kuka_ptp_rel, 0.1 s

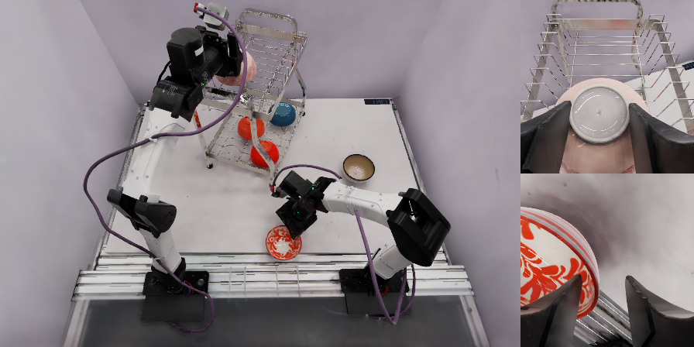R joints 49 88 53 -41 -12 8, 150 -78 47, 0 30 -96, 68 -70 -22, 40. L joints -23 105 131 -31 0 0, 483 103 476, 92 -39 -10, -39 -92 1, 52. Camera -173 18 949, 52 2 -86, -1 -100 -3

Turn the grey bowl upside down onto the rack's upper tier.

R: GRIP(40.4)
L: PTP_REL {A1 0.00, A2 2.17, A3 0.65, A4 1.26, A5 0.00, A6 -0.02}
L: GRIP(11.0)
